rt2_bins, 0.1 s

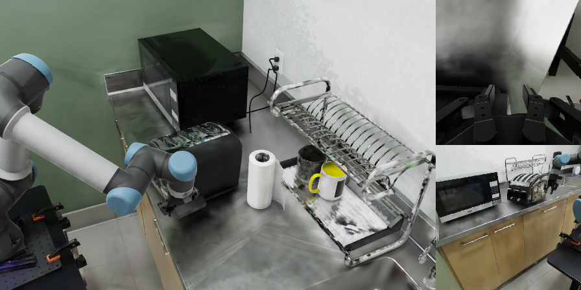R 522 -272 56, 7 35 -94, -100 5 -6, 42. Camera 122 -1112 1009, 44 67 -60, 83 -55 0

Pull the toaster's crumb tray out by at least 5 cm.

0 128 128 128 128 128 128 128
